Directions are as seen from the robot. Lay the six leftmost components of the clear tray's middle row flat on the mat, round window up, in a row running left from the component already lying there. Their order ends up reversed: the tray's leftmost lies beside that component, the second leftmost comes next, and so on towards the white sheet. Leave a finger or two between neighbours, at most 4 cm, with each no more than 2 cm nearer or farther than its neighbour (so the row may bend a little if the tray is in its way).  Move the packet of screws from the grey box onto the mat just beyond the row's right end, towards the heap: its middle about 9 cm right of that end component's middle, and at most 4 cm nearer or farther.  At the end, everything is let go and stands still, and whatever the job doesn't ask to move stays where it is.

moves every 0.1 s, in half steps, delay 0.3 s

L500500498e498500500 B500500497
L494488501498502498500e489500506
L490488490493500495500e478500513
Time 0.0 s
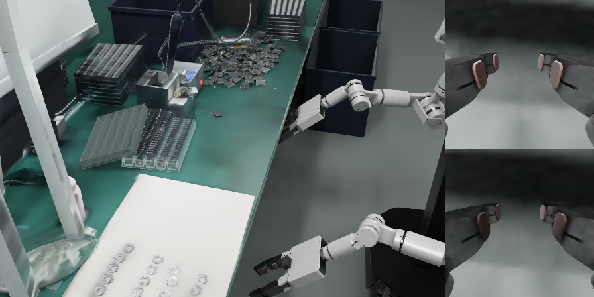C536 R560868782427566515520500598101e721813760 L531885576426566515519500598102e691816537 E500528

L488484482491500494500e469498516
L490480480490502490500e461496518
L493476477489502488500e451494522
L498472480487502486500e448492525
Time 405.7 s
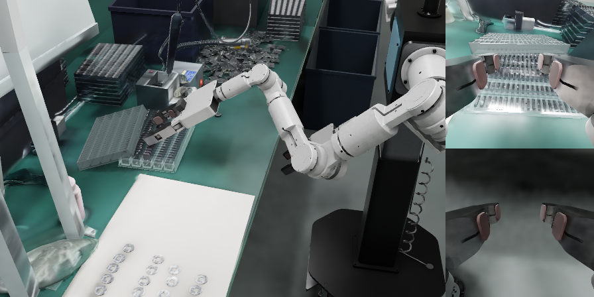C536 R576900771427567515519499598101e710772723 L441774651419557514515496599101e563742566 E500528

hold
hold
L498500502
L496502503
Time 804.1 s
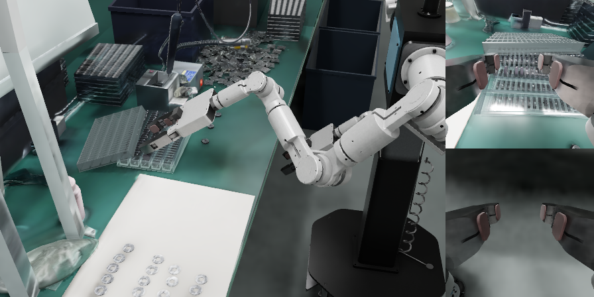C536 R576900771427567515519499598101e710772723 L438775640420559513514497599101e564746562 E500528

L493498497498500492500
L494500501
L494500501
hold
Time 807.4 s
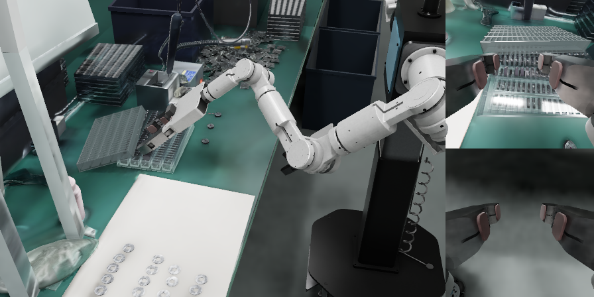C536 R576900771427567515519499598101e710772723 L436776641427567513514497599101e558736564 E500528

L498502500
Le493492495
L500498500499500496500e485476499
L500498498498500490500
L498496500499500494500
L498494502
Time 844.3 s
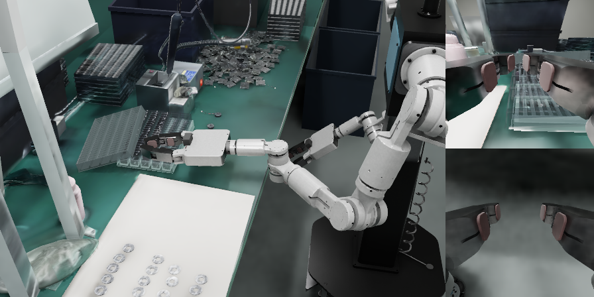C536 R577900771427567516520499598101e710772723 L436774627402512517518504598027e587769538 E500528

hold
hold
hold
hold
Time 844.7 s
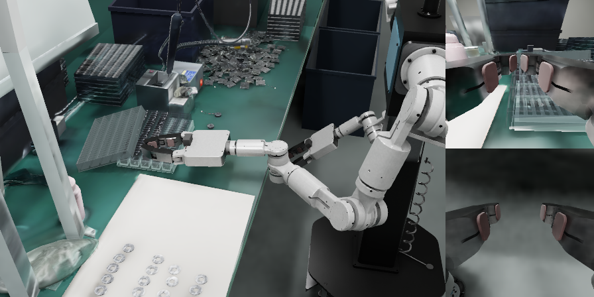C536 R577900771427567516520499598101e710772723 L436774627402512517518504598026e587769538 E500528

hold
hold
hold
hold
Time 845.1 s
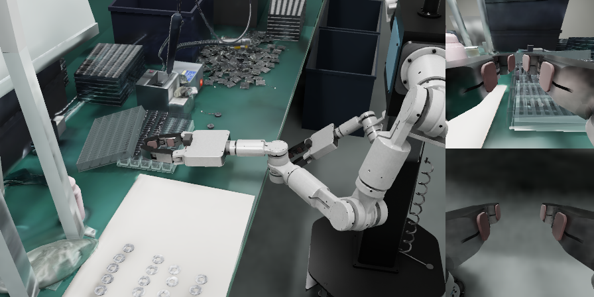C536 R577900771427567516520499598101e710772723 L436774627402512517518504598027e587769537 E500528

hold
hold
hold
hold
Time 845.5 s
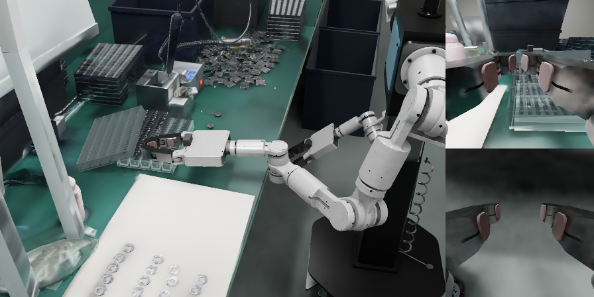C536 R577900771427567516520499598101e710772723 L436774627402512517518504598028e587769537 E500528

hold
hold
hold
hold
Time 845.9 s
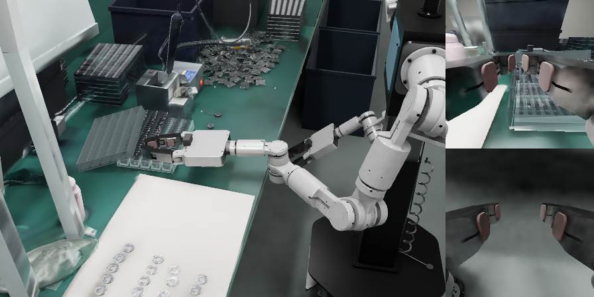C536 R577900771427567516520499598101e710772723 L436775627402512517518504598024e587769537 E500528

hold
hold
hold
hold
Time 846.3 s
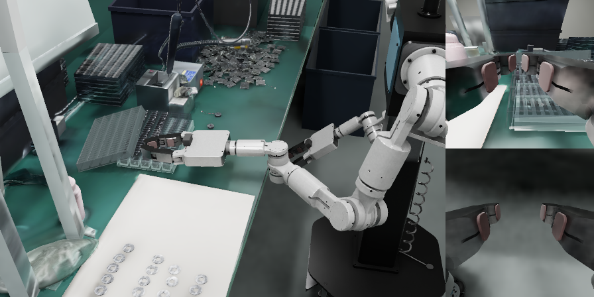C536 R577900771427567516520499598101e710772723 L436775627402512517518504598027e587769537 E500528

hold
hold
hold
hold
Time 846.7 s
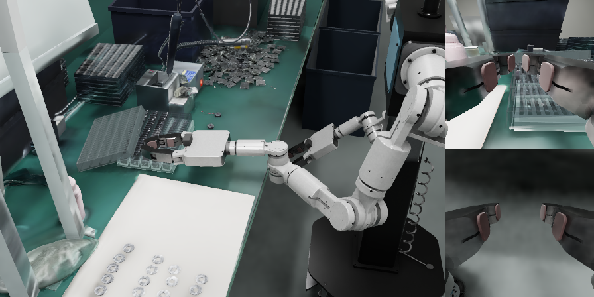C536 R577900771427567516520499598101e710772723 L436775627402512517518504598023e587769537 E500528

hold
hold
hold
hold
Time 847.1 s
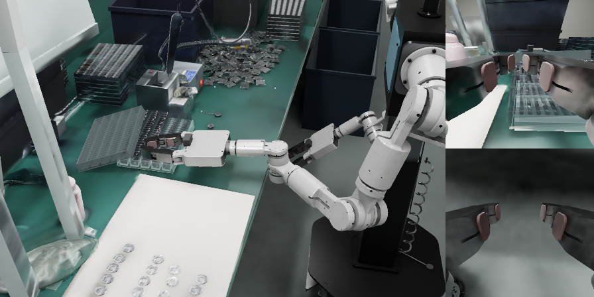C536 R577900771427567516520499598101e710772723 L436775626402512517518504598029e587769537 E500528

hold
hold
hold
hold
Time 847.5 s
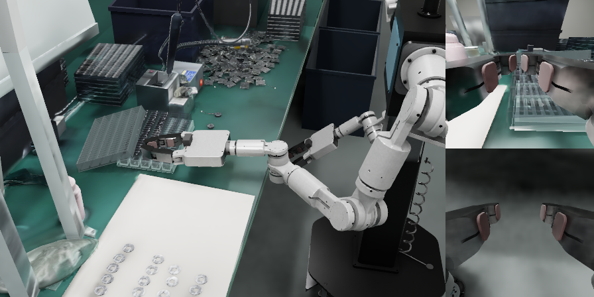C536 R577900771427567516520499598101e710772723 L436775626402512517518504598025e587769537 E500528

hold
hold
hold
hold
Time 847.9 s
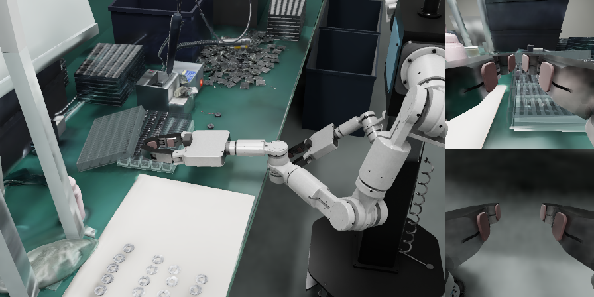C536 R577900771427567516520499598101e710772723 L436775626402512517518504598022e587769537 E500528

hold
hold
hold
hold
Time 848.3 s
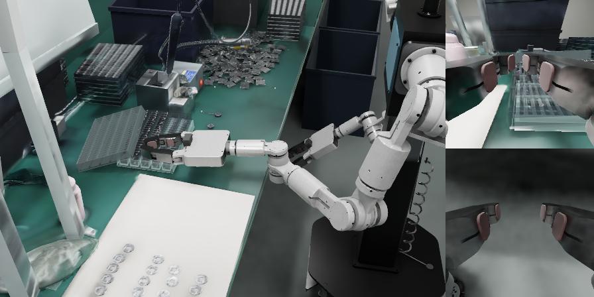C536 R577900771427567516520499598101e710772723 L436775626402512517518504598029e587769537 E500528

hold
hold
hold
hold
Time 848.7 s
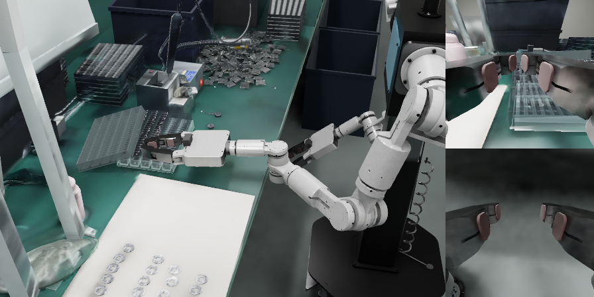C536 R577900771427567516520499598101e710772723 L436775626402512517518504598023e587769537 E500528

hold
hold
hold
hold
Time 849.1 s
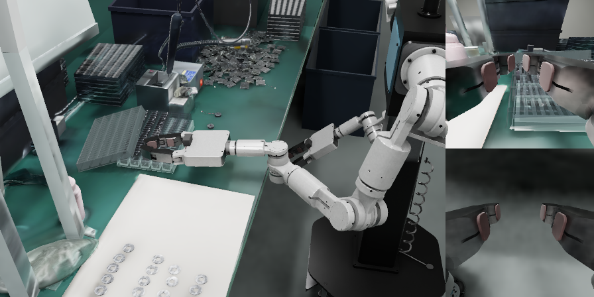C536 R577900771427567516520499598101e710772723 L436775626402512517518504598027e587769537 E500528

hold
hold
hold
hold
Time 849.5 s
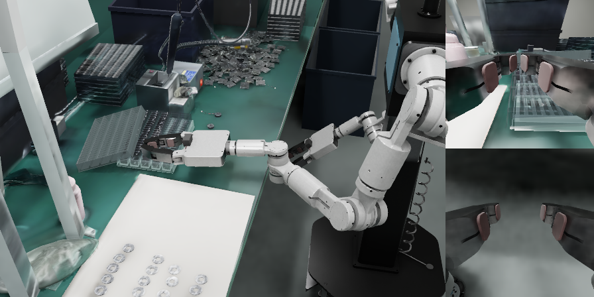C536 R577900771427567516520499598101e710772723 L436775626402512517518504598024e587769537 E500528

hold
hold
L500500502
L502502502
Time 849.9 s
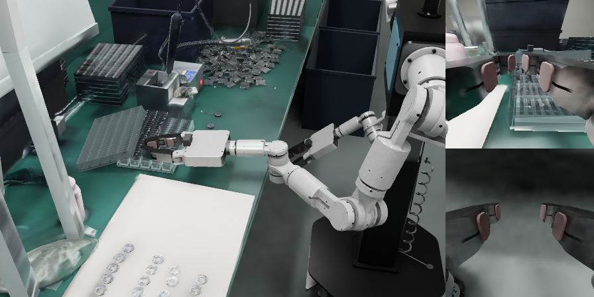C536 R577900771427567516520499598101e710772723 L436775626402512517518504598023e587769537 E500528

hold
L500504500
L500504500
hold
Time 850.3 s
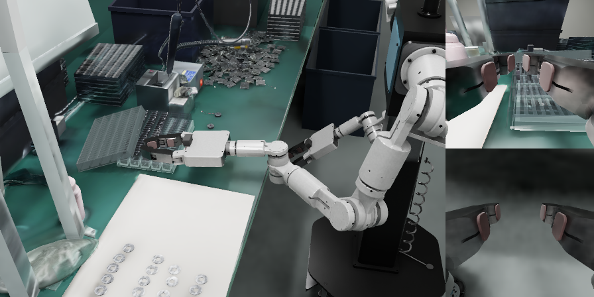C536 R577900771427567516520499598101e710772723 L436775626402512517518504598028e588769537 E500528

hold
hold
hold
hold
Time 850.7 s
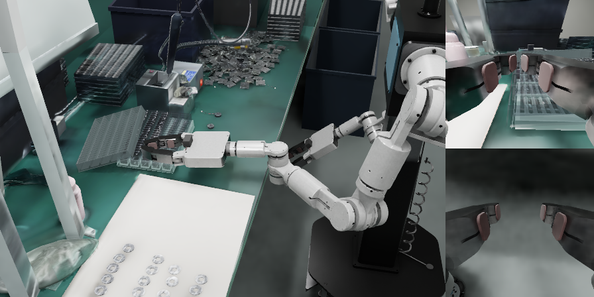C536 R577900771427567516520499598101e710772723 L436775626402512517518504598026e588769537 E500528

hold
hold
hold
hold
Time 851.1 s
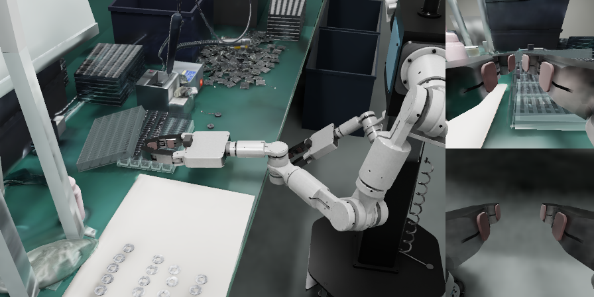C536 R577900771427567516520499598101e710772723 L436775626402512517518504598023e588769537 E500528

hold
hold
hold
hold
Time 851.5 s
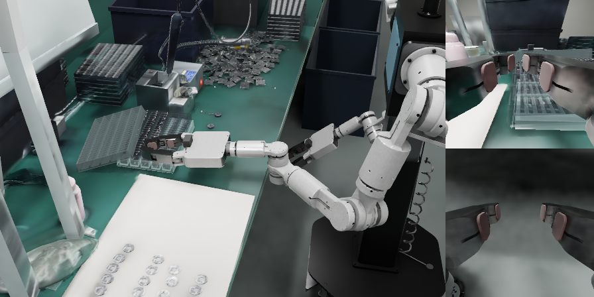C536 R577900771427567516520499598101e710772723 L436775626402512517518504598029e588769537 E500528

hold
hold
hold
L498500500500500500506
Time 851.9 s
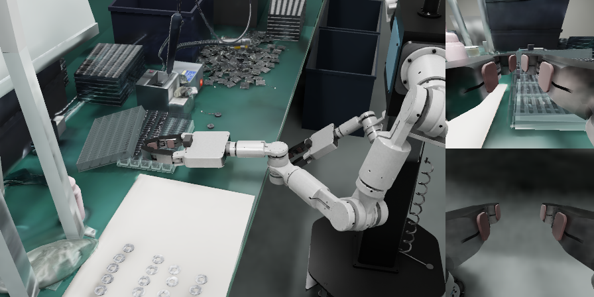C536 R577900771427567516520499598101e710772723 L436775626402512517518504598023e588769537 E500528

L498500498500500500505
hold
hold
hold
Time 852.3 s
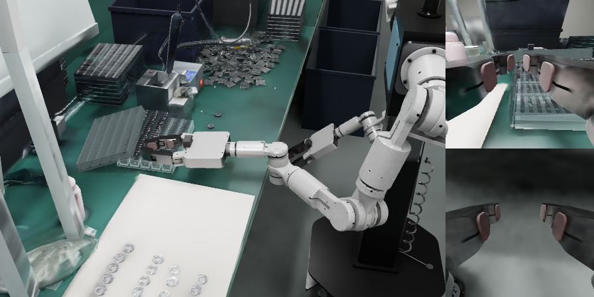C536 R577900771427567516520499598101e710772723 L436776626402512517518504598030e588769537 E500528

hold
L500500500500500500505
hold
hold
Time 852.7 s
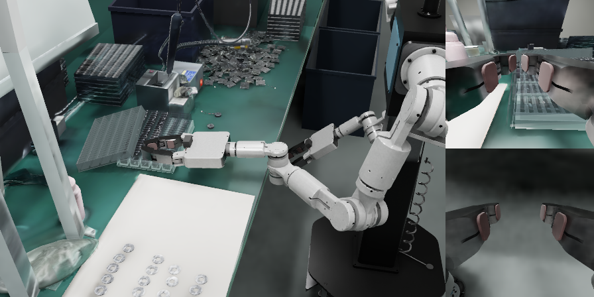C536 R577900771427567516520499598101e710772723 L436776626402512517518504598030e588769537 E500528

hold
hold
L500500500500500500505
L500500500500500500505
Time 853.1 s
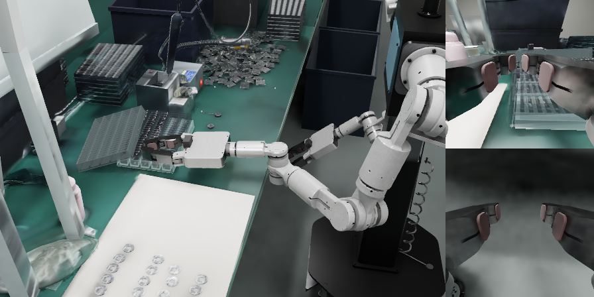C536 R577900771427567516520499598101e710772723 L436776626402512517518504598025e588769537 E500528

hold
hold
hold
hold
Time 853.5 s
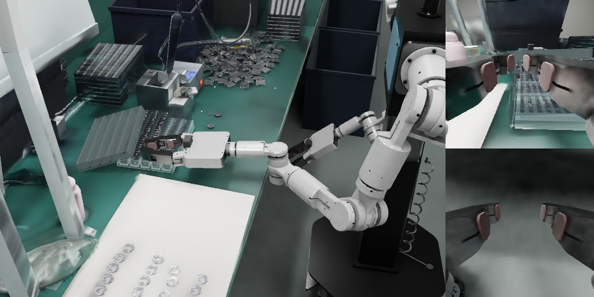C536 R577900771427567516520499598101e710772723 L436776626402512517518504598028e588769537 E500528

hold
hold
hold
hold
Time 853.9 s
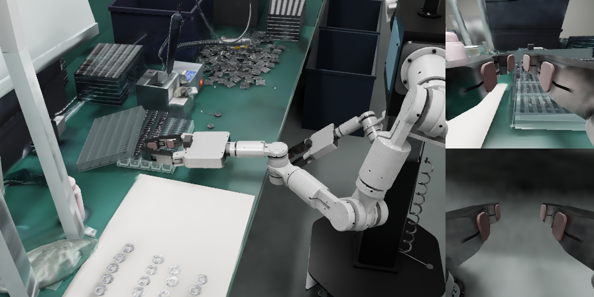C536 R577900771427567516520499598101e710772723 L436776626402512517518504598032e588769537 E500528

hold
hold
hold
hold
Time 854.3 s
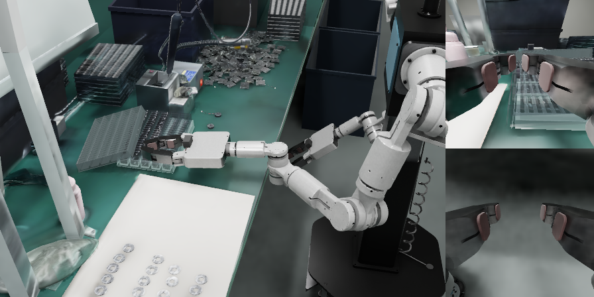C536 R577900771427567516520499598101e710772723 L436776626402512517518504598031e588769537 E500528

hold
hold
hold
hold
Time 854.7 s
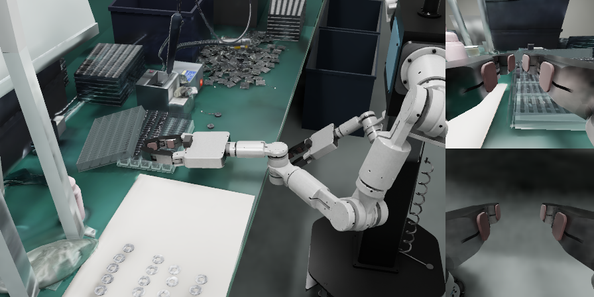C536 R577900771427567516520499598101e710772723 L436776626402512517518504598023e588769537 E500528

hold
hold
hold
L500498500500500500505
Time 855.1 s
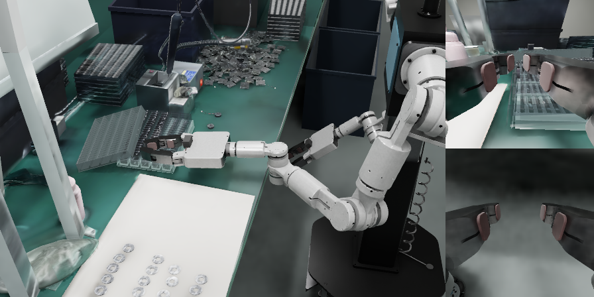C536 R577900771427567516520499598101e710772723 L436776626402512517518504598025e588769537 E500528

hold
hold
hold
hold
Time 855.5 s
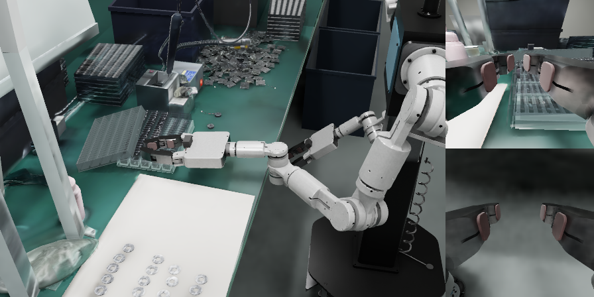C536 R577900771427567516520499598101e710772723 L436776626402512517518504598029e588769537 E500528

hold
hold
hold
hold
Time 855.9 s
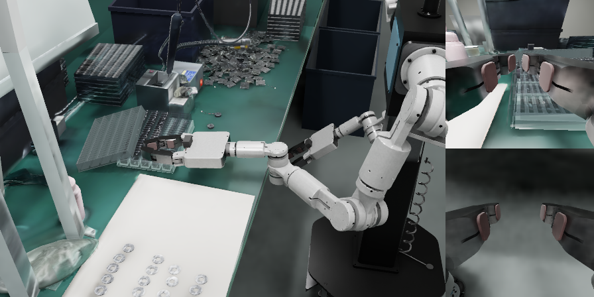C536 R577900771427567516520499598101e710772723 L436776626402512517518504598032e588769537 E500528

hold
hold
hold
hold
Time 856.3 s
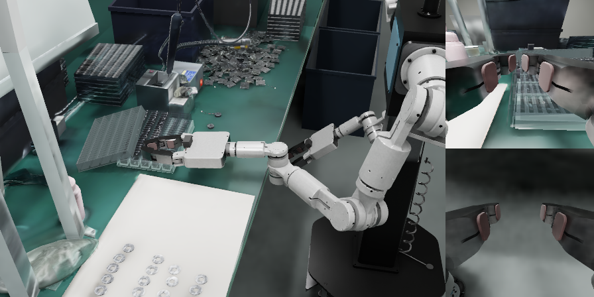C536 R577900771427567516520499598101e710772723 L436776626402512517518504598024e588769537 E500528

hold
hold
hold
L500500500500500500505
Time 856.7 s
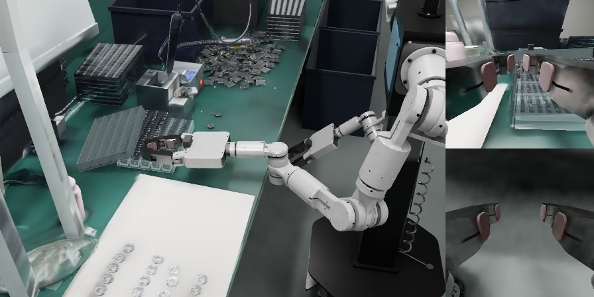C536 R577900771427567516520499598101e710772723 L436776626402512517518504598025e588769537 E500528

hold
hold
hold
hold
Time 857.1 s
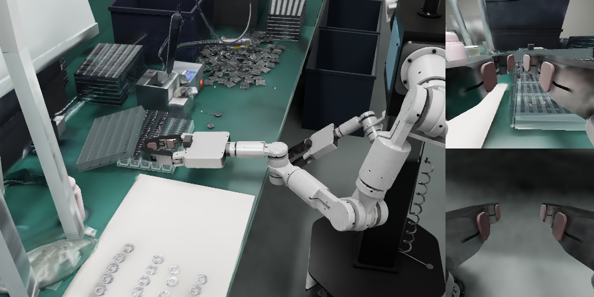C536 R577900771427567516520499598101e710772723 L436776626402512517518504598028e588769537 E500528

L500500500500500500505
hold
hold
hold
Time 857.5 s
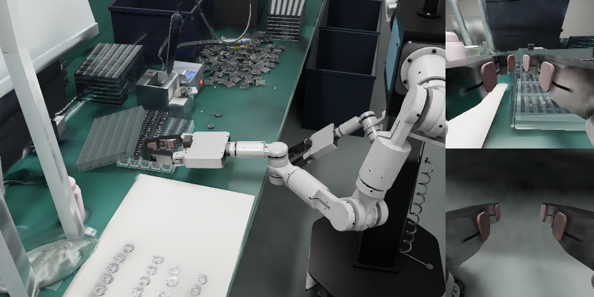C536 R577900771427567516520499598101e710772723 L436776626402512517518504598031e588769537 E500528

hold
L500500500500500500505
hold
hold
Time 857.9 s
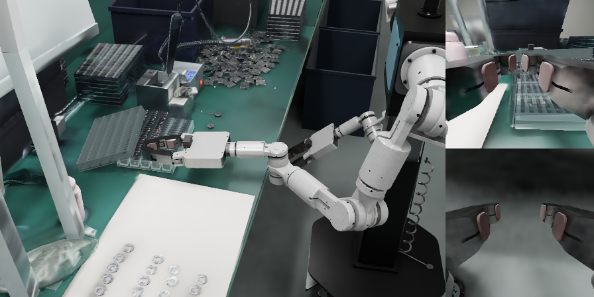C536 R577900771427567516520499598101e710772723 L436776626402512517518504598030e588769537 E500528

hold
hold
hold
L500500500500500500505
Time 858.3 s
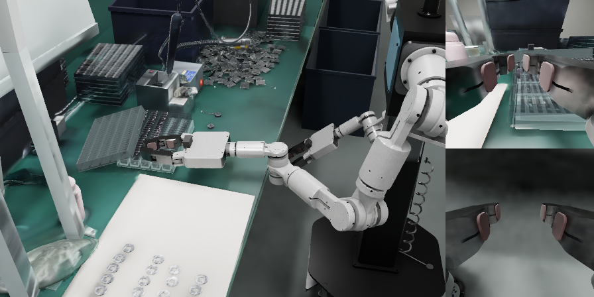C536 R577900771427567516520499598101e710772723 L436776626402512517518504598025e588769537 E500528

hold
L500502500
L500504500
L500504500
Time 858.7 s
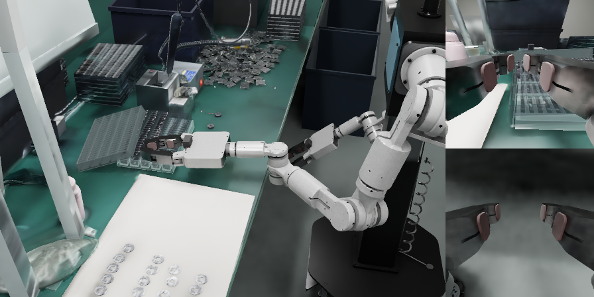C536 R577900771427567516520499598101e710772723 L436776626402512517518504598030e588769537 E500528

L500504500500500500505
L500504500
L500504500
hold
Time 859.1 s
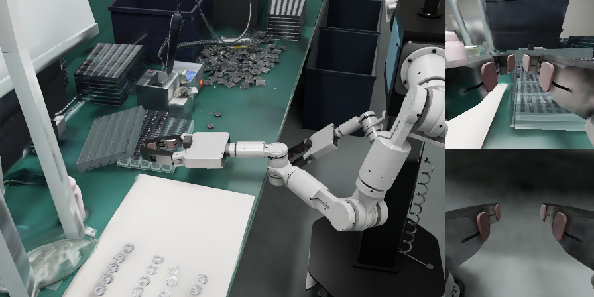C536 R577900771427567516520499598101e710772723 L436776626402512517518504598031e588769537 E500528

hold
hold
hold
hold
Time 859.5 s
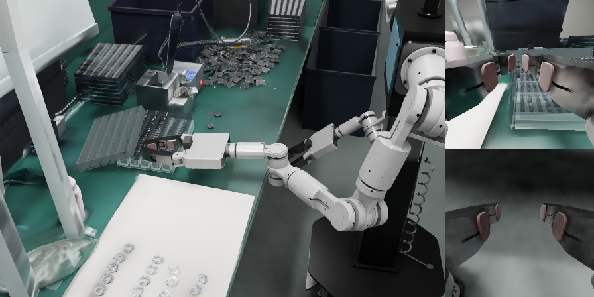C536 R577900771427567516520499598101e710772723 L436776626402512517518504598031e588769537 E500528

hold
L500500500500500500505
hold
hold
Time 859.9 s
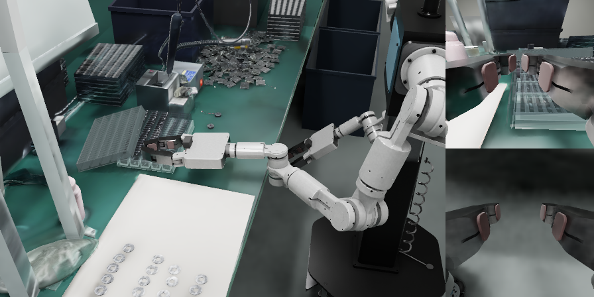C536 R577900771427567516520499598101e710772723 L436776626402512517518504598031e588769537 E500528

hold
hold
hold
hold
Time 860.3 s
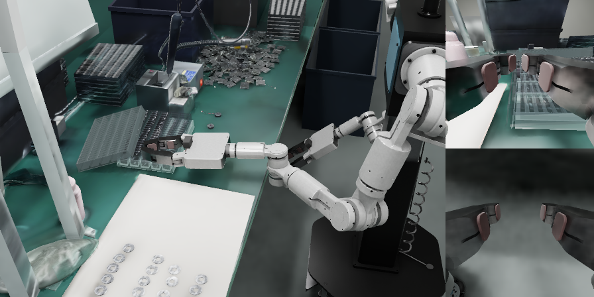C536 R577900771427567516520499598101e710772723 L436776626402512517518504598024e588769537 E500528

hold
hold
hold
hold
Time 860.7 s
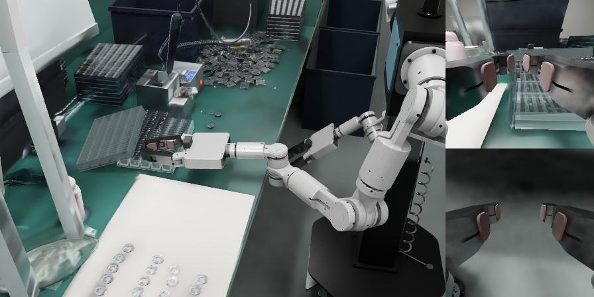C536 R577900771427567516520499598101e710772723 L436776626402512517518504598030e588769537 E500528

L500500500500500500505
hold
hold
hold
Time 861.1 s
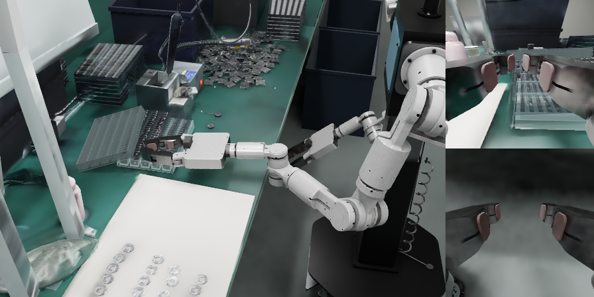C536 R577900771427567516520499598101e710772723 L436776626402512517518504598031e588769537 E500528

hold
hold
hold
hold
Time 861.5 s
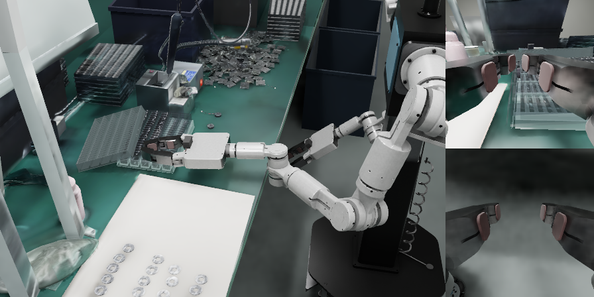C536 R577900771427567516520499598101e710772723 L436776626402512517518504598027e588769537 E500528

hold
hold
hold
hold
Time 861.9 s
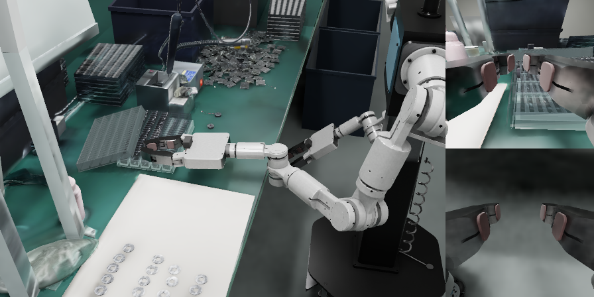C536 R577900771427567516520499598101e710772723 L436776626402512517518504598027e588769537 E500528

hold
hold
hold
hold
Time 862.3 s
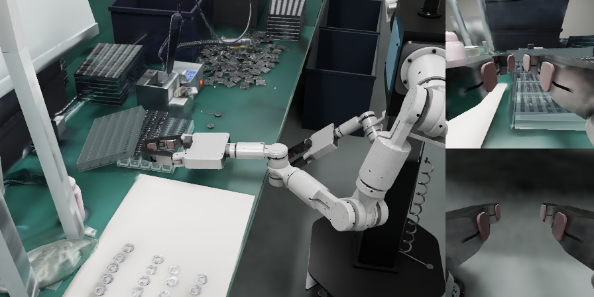C536 R577900771427567516520499598101e710772723 L436776626402512517518504598030e588769537 E500528

hold
hold
hold
hold
